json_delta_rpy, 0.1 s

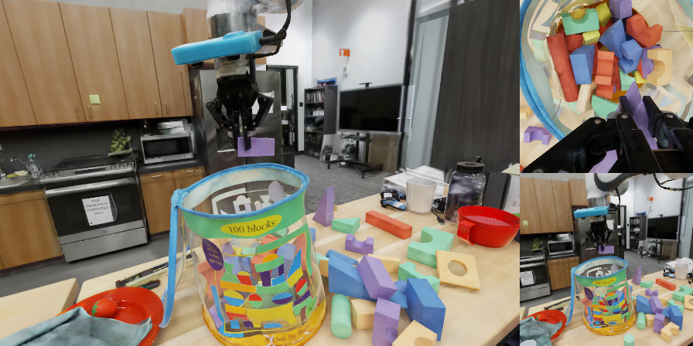R 526 318 368, 0 0 -100, 83 56 -1, 18. Camera 113 556 437, 80 -53 -27, -57 -82 -7

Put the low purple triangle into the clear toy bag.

{"arm": {"position": {"x": -0.1, "y": 1.9, "z": -5.4}, "rotation": {"roll": 0.4, "pitch": 0.7, "yaw": 4.1}, "grip": 0.00}}
